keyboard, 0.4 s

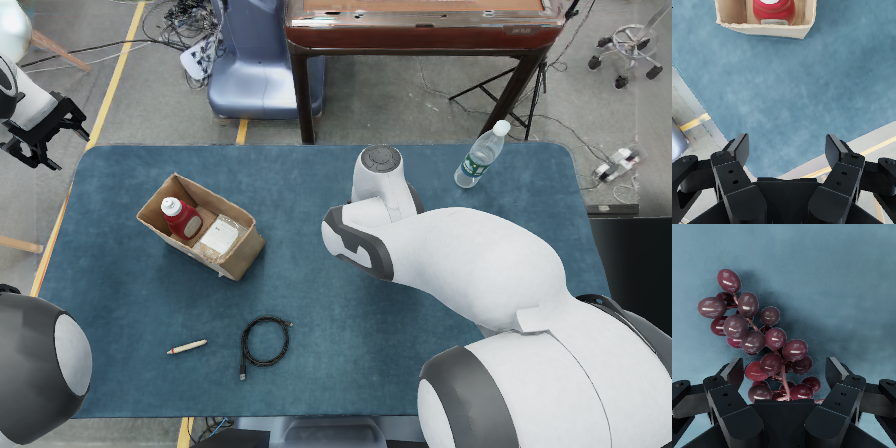R 78 851 341, 0 100 -1, 9 -1 -100, 73. L -528 597 408, -5 100 3, -49 0 -87, 68. Camera 883, 0 92 39, 100 0 0

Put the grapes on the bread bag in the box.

R> r1 w1 x56
